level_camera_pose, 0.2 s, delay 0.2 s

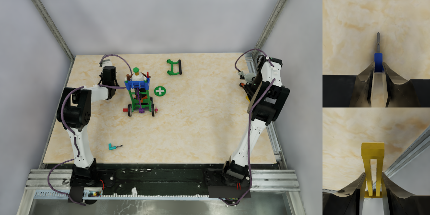R 452 899 519, 0 100 -9, 93 3 36, 24. L -329 911 693, -29 51 81, 95 5 31, 13. Camera 946, -3 87 49, 100 4 0
R613725380500600491593503536024 L418728423471551581595505531013

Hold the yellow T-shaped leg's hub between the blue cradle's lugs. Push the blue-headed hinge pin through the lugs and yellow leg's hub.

R613722380500600493593502536011 L418723426471545584595502532000
